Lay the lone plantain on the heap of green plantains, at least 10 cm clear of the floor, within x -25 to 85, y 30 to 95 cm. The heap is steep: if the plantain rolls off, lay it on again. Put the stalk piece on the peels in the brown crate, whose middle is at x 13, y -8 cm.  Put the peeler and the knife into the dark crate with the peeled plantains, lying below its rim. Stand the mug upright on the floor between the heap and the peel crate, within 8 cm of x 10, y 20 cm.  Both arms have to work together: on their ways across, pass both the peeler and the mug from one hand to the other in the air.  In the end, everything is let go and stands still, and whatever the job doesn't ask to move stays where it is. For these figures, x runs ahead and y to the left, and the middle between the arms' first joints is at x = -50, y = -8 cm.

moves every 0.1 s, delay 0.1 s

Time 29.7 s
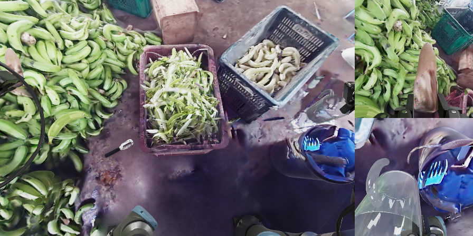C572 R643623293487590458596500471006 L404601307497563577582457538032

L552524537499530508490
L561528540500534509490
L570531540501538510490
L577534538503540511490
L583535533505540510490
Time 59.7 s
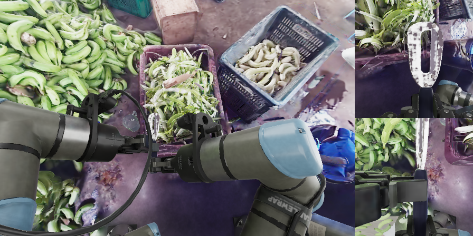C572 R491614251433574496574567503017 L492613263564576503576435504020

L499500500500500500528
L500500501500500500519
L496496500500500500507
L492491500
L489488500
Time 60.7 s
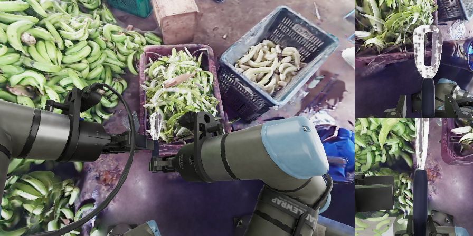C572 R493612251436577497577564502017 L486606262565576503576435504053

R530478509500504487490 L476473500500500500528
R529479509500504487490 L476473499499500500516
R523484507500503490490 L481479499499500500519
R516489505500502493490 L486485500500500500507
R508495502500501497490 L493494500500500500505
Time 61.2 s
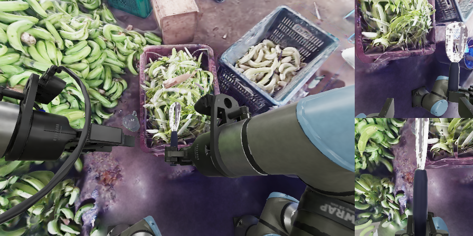C572 R504604255450587500587550498017 L477595262565576503576435504084

R503498501 L497498500
hold
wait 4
R501501508
R504507528501501498490
R510515557503502495490
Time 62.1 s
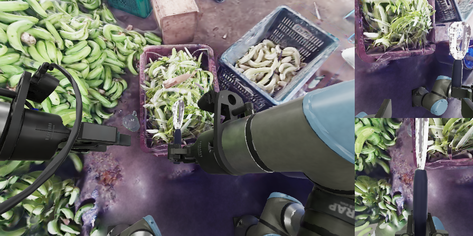C572 R506603257452588500588548497017 L476594262564576503576435504087

R521525587505503492490
R537536612505504490490
R558547629504504489490
R543533585502503492490
R560539587501503492490
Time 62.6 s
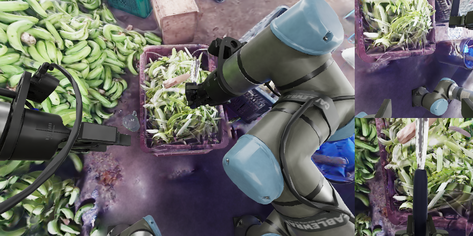C572 R521617301465593508593536495017 L476594262564576503576435504087

R585550598500503491490
R577545586499502492490
R587549576498501492490
R609558575497502492490
R597552565497502494490
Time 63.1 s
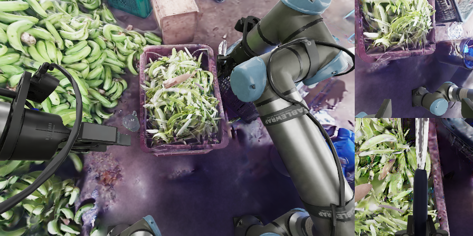C572 R564641343479597508597522491017 L476594262564576503576435504087

R596549548497501495490
R605553540496501496490
R593547534497501496490
R575539520496501498490
R566533514497500498490
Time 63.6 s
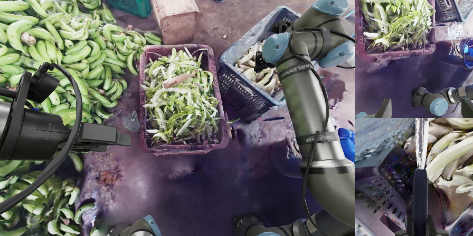C572 R602660359484599504598516488017 L476594262564576503576435504087

R567534512497501498490
R528515504
R506504502
hold
hold
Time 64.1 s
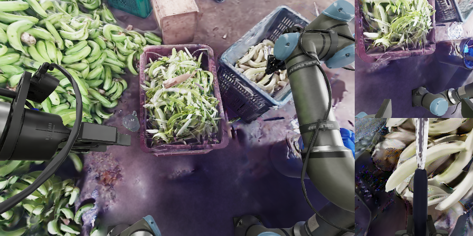C572 R620669363486599502598514487017 L476594262564576503576435504087

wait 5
R500506500
R500511500
R500515500
R500515500
R500515499
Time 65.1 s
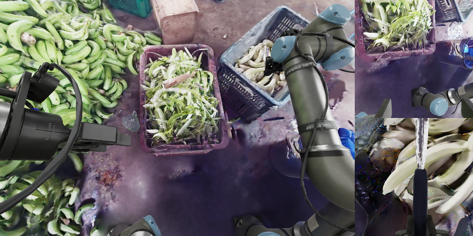C572 R620673363486599502598514487017 L476594262564576503576435504087

R500514499
R500514500
R500513500
R500514500
R500515499
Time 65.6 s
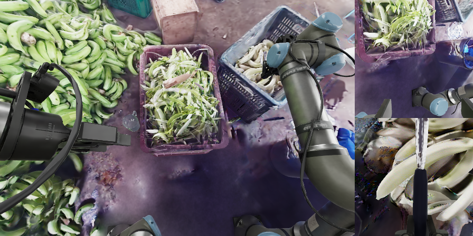C572 R620680363486599502598514487017 L476594262564576503576435504087

R500515500
R500516500
R500512500
R500509500
R500506500
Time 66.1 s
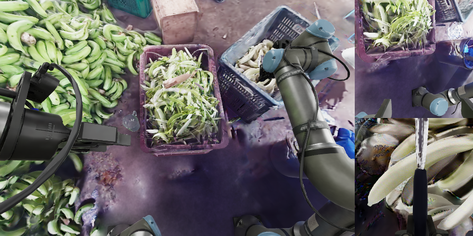C572 R620686363486599502598514487017 L476594262564576503576435504087

R500506500
R500503500500500500519
R500501500500500500519
R500500500500500500519
R500500500500500500512
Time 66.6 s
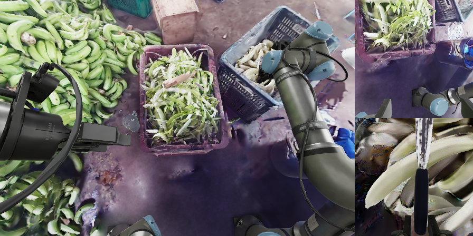C572 R620687363486599502598514487030 L476594262564576503576435504087

R500497500
R501493500
R502484499
R503478499
R503466497
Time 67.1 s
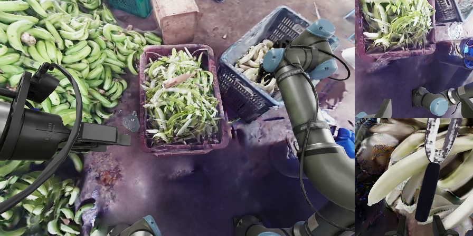C572 R620684363486599501598514487036 L476594262564576503576435504087

R502459495
R498451489500500500516
R495450485500500500516
R490446479500500500534
R487445476501500500522
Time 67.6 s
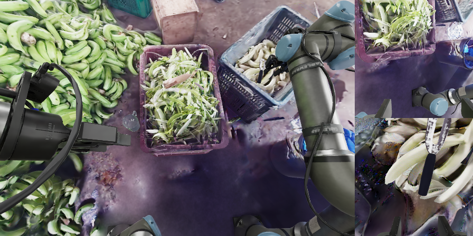C572 R619663357486599501598514487052 L476594262564576503576435504087

R487450477501500500530
R488457480501500500518
R492470486500500500517
R494478490500500500506
R498489495
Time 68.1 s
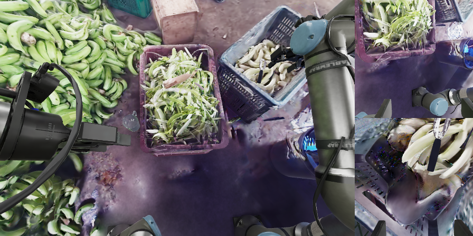C572 R614647350486599501598514487085 L476594262564576503576435504087

R498494498
R499498499
hold
hold
hold
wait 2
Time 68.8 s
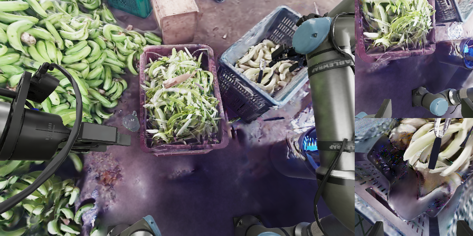C572 R614645349486599501598514487087 L476594262564576503576435504087

hold
hold
hold
hold
hold
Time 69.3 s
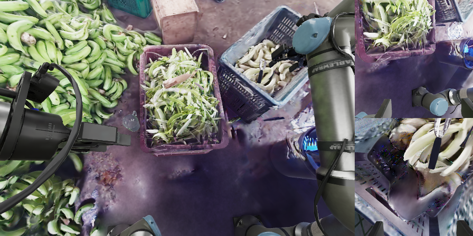C572 R614645349486599501598514487087 L476594262564576503576435504087

hold
hold
hold
hold
hold
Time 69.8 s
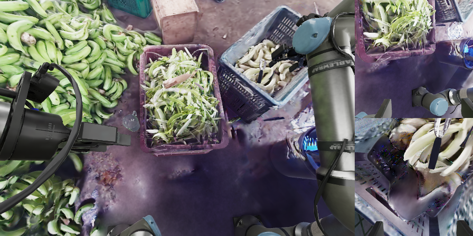C572 R614645349486599501598514487087 L476594262564576503576435504087

done
